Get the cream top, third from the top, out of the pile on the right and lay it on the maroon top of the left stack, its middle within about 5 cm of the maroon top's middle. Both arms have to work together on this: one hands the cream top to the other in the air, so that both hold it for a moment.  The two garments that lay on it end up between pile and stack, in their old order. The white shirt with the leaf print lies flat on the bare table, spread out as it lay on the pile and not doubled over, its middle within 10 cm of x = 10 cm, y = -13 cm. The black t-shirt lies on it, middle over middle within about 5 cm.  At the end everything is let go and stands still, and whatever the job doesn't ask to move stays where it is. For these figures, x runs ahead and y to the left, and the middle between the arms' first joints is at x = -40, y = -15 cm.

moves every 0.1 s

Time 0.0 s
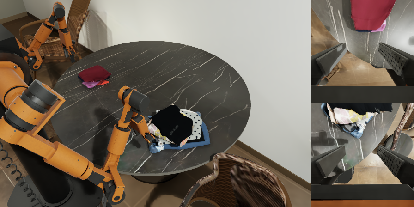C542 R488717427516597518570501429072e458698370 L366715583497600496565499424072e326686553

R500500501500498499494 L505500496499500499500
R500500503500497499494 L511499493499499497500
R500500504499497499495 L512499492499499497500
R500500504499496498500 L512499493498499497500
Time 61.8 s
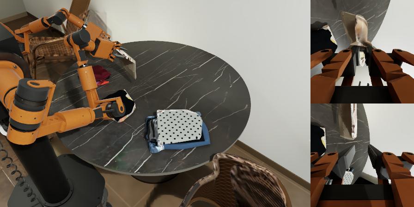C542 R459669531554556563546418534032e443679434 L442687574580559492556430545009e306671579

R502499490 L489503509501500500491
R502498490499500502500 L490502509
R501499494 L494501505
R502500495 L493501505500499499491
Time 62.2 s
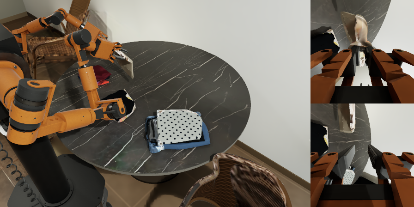C542 R460669527553558562548419535032e444679433 L439688577580559492556430545009e301671579

R504500492 L490502508
R505499490499500501500 L490502510
R505500490 L490503509
R504500491 L489502509501500499491
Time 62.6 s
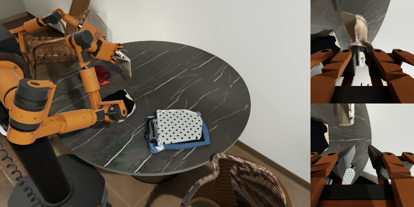C542 R462669523552559562549420535032e446679432 L434689581581558493555429545009e296671580

R504500491499500501500 L489502509
R505500490 L489502509
R503499494 L493502505
R503500495500500501500 L493502505
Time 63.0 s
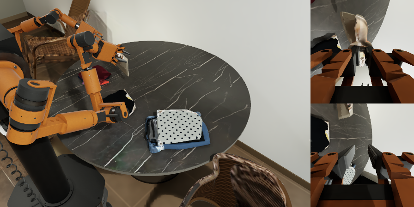C542 R464669520551560561549421536032e448680431 L430690584581558493554429544009e291671580

R505501493499500502500 L491503508501499500491
R506501491 L489503509
R506500491 L489503508
R506500491499500501500 L489503508500500499491
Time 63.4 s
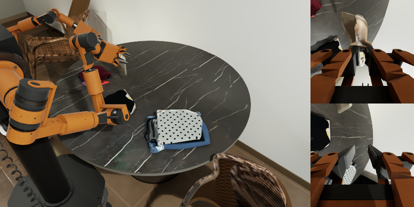C542 R466669516550562561551422537032e449680429 L426690588582557494553428544009e287670581

R506501491 L489502509
R506501491499500501500 L489503509
R503500495 L494502505
R504501494 L494502505501499500491
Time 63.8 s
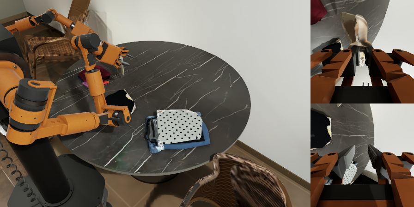C542 R468669513550563560552423538032e451680428 L422692590582557494553428544009e282669581

R508501491500500501500 L491503507
R509502489 L489504508
R509502489499500501500 L489504508500500499491
R509502489 L490503508
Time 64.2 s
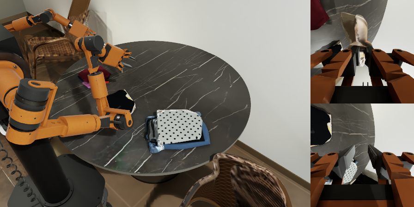C542 R472669509549564559553424538032e453681425 L418692594583556495552427544009e277669581

R509501489499500501500 L490504507
R509502489e500504495 L489503508
R507502492499500501500e497504496 L492502506
R502502496 L492503506501499500491e492502497
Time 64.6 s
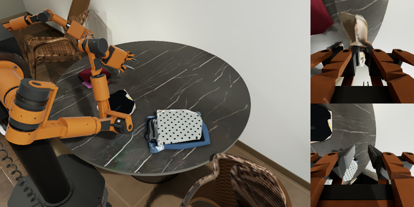C542 R475670505547566559554426540032e454682423 L414693597583556496552426544009e273668581

L490504508e490502496
L489505508
L489504508500500499491
L489504508
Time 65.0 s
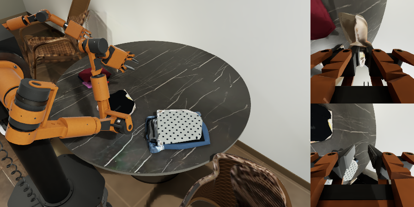C542 R475670505547566559554426540032e454682423 L410694600584555497551425543009e269667580

L489504508
L490504508501500500491
L493503505
Re494502501 L493503504
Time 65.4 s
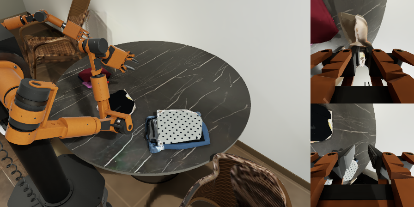C542 R475670505548566558554426540032e454683423 L406696603584555497550425543009e265666580

Re494503501 L493503505
L493503505500499499491
L493503504
L494504503
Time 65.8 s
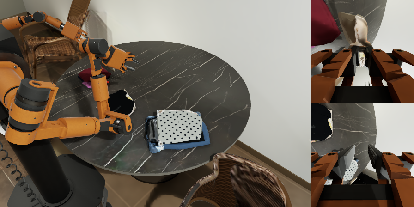C542 R475670504548566558554426540032e453683423 L403698605584554498550425543009e262666579

L495502504
L495502504
L495503503
L496502502
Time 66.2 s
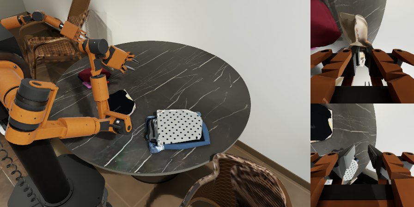C542 R475671504547566558554426540032e453683424 L401698607584554498549424543009e261665579

L497501502
L497502502
L497502502
L497501502
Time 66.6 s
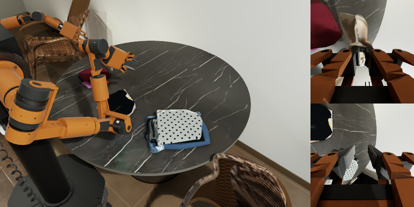C542 R475671504547566558554426540032e453683424 L400698607584554498549424543009e260665579

L498501502
L498501501
L498501501
L498501501
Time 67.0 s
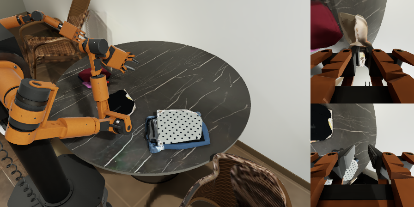C542 R475671504547566558554426540032e453683424 L399698608584554498549424543009e259664579

L498501502501500499491
L498501502
L498502501
L498501501
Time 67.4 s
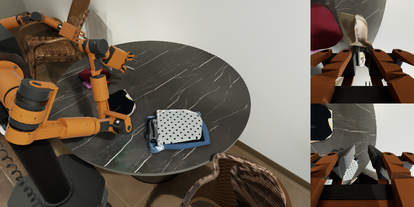C542 R475671504547566558554426540032e453683424 L398699608585553498549424543009e258665578

L498501501
L498501501
L498501501
L498501501
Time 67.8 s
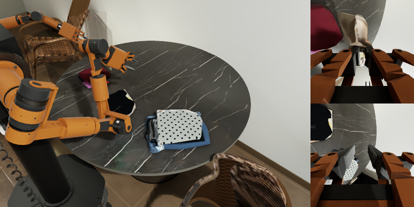C542 R475671504547566558554426540032e453683424 L398699609585553498549424543009e257664578

hold
hold
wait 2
L496504501
L492508501
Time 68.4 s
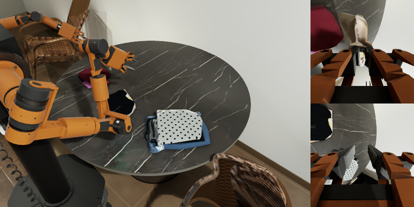C542 R475671504547566558554426540032e453683424 L397699609585553498549423542009e257664578

L490510501
L491508501
L491508498
L491508494
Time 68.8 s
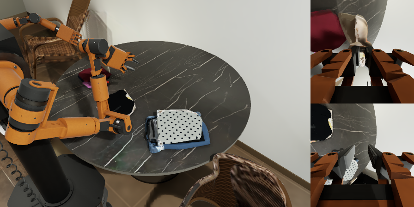C542 R475671504547566558554426540032e453683424 L393703609585553498548424543009e253665576

L491508493
L492506495
L492506494
L492507492
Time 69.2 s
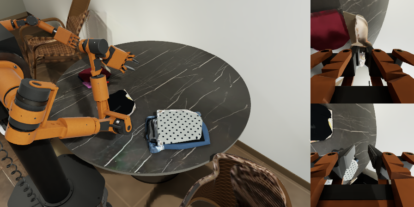C542 R475671504547566558554426540032e453683424 L390706607585553498548424543009e250665574

L491508492
L491507492
L493505494
L493506494e495506492
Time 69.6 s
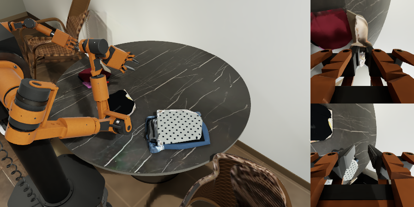C542 R475671504547566558554426540032e453683424 L386709603585553498549424543009e246666571

L493508493e494508490
L492509492
L491510492
L493507494
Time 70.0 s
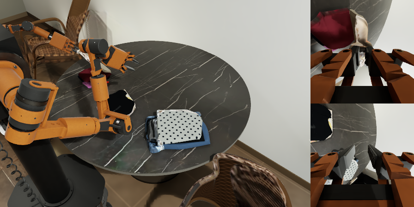C542 R475671504547566558554426540032e453683424 L382712600585553498549424542009e243668567

L494508494
L493510493
L493510492
L493510493
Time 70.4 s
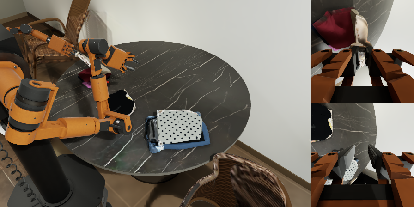C542 R475671504547566558554426540032e453683424 L380716598585553498549424542009e240670563

L494509495
L495509495501500499491e497509488
L494511494e496511485
L494512494
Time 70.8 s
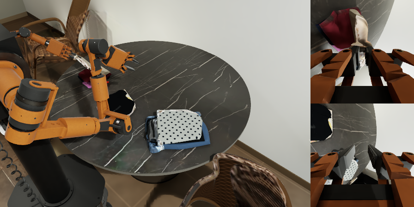C542 R475671504547566558554426540032e453683424 L377720595585552499548423541009e239673559

L495512495501500499491
L496509496
L497510497501500498491
L498513498
